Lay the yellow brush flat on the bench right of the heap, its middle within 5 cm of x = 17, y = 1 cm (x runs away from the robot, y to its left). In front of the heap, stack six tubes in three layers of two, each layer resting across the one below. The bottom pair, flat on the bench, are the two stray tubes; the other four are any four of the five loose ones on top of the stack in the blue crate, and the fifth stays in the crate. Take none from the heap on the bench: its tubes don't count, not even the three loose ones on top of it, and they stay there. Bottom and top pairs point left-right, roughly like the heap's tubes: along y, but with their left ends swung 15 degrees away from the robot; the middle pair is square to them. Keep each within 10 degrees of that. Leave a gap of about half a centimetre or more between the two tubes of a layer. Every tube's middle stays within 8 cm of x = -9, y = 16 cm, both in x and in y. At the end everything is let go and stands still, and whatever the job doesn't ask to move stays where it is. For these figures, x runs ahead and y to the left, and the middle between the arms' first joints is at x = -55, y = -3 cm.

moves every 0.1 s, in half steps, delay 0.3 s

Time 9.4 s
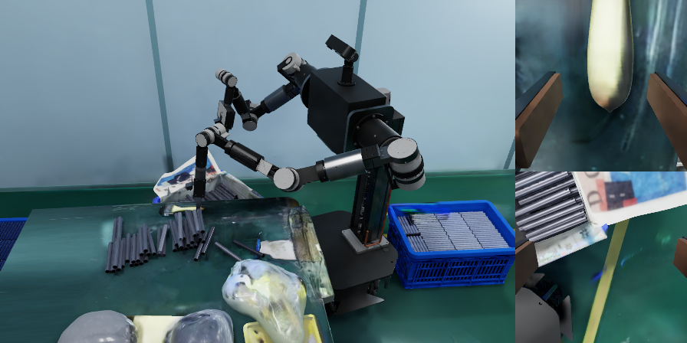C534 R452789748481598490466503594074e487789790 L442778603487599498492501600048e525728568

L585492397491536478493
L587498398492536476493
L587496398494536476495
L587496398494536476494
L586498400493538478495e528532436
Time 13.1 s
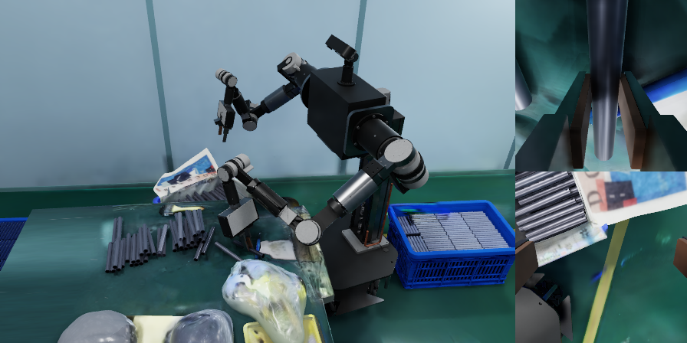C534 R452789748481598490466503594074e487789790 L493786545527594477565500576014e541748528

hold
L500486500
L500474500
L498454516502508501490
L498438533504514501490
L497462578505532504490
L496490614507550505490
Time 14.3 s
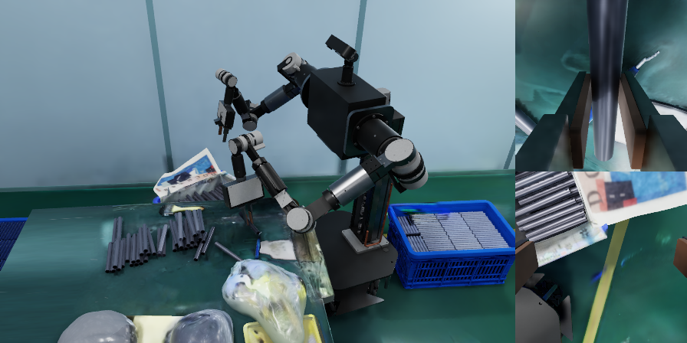C534 R452789748481598490466503594074e487789790 L493776575512596474592499540014e535746542

L498544561504526501490
L502550529500512500490e512540524
L502546505e517544517
L501534503
L502520501
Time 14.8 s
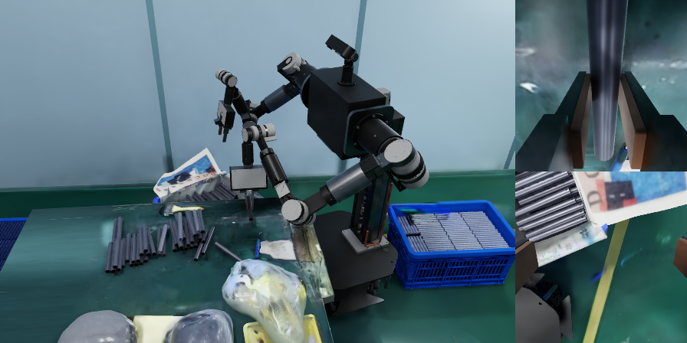C534 R452789748481598490466503594074e487789790 L492783596502597475600500510014e533750554

L500508500
Le504510508
Le504510508
hold
hold
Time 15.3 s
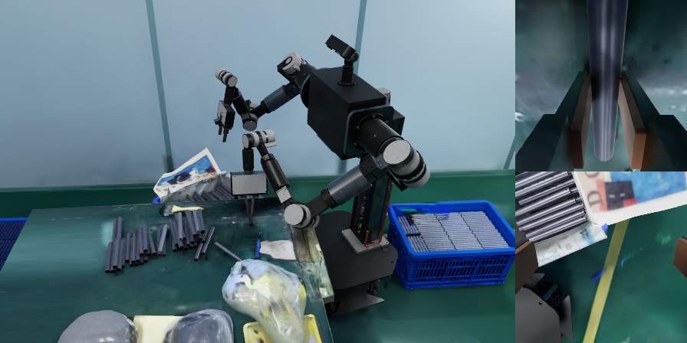C534 R452789748481598490466503594074e487789790 L492788596502597475600500510014e535755556

hold
L500500500500500500514
L500500500500500500512
L500500500500500500505
hold
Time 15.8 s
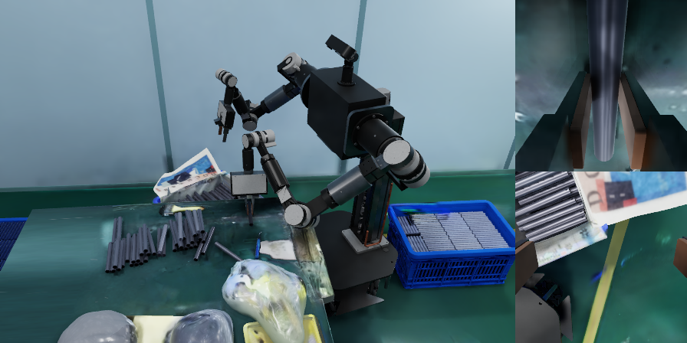C534 R452789748481598490466503594074e487789790 L492788596502597475600500510024e535756557

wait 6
L499488502
L500478506
L497450507
L495426507502496501500
L479444458504478501500
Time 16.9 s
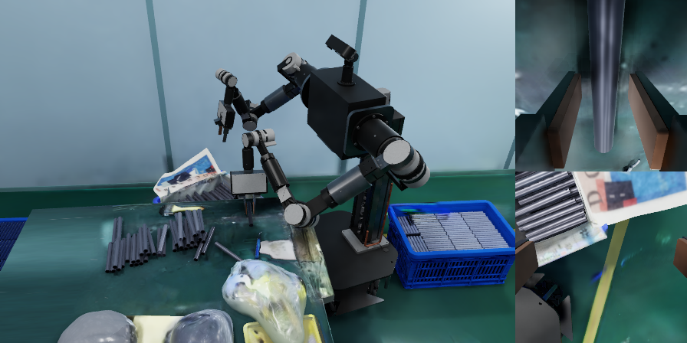C534 R452789748481598490466503594074e487789790 L492784597503597475600500510026e534753557

L468468409504462501500
L466486385503456503500
L464496378503454503500
L465500376504452501500
L465500376504454501500
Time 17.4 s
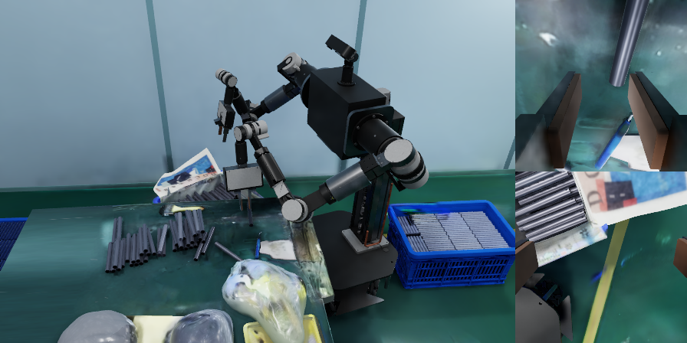C534 R452789748481598490466503594074e487789790 L486774578508598480593500537026e533747550

L469504388504458501500
L472508398504462501500
L480520422501474503500
L485530443499482502500
L491528467500490500500
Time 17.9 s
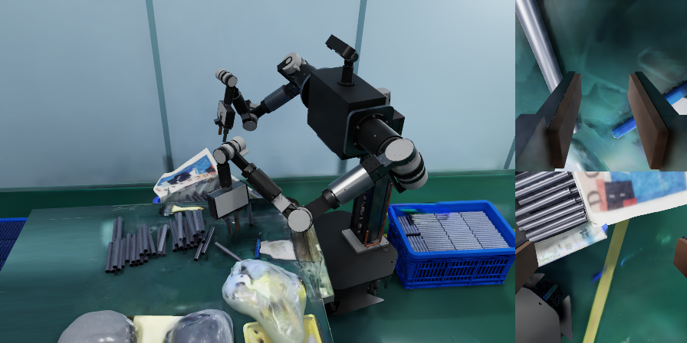C534 R452789748481598490466503594074e487789790 L478775551513598487574500568026e536744537

L496520483
L498510493
hold
hold
hold
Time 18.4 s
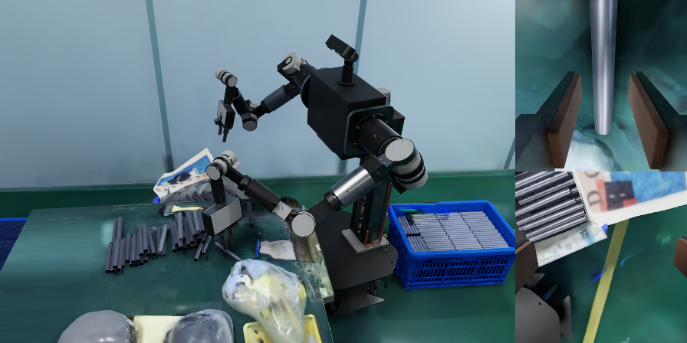C534 R452789748481598490466503594074e487789790 L475781542513598488568500573026e538744532

L500512500
L500522500
L501526498
L501528498
L502524501
L502518501
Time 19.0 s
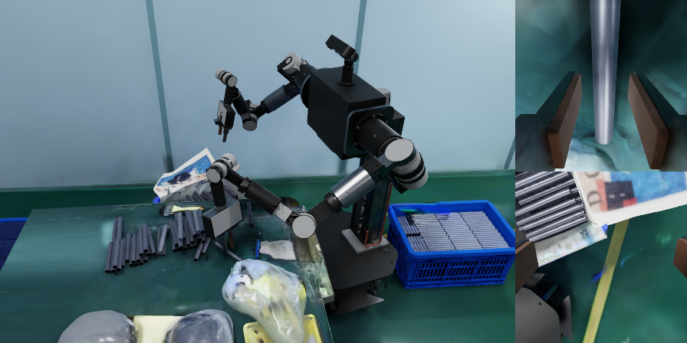C534 R452789748481598490466503594074e487789790 L475784542513598488568500573026e539746532

L500510500
hold
hold
hold
L500500500500500500493
